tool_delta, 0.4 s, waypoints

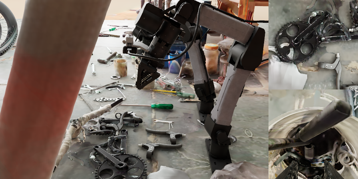R 58 473 1519, -8 92 39, 98 0 21, 29. L 21 297 798, -47 88 4, 10 1 100, 94. Camera 612, 0 38 92, 100 0 0

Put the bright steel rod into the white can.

R504453430500497495501 L500500500
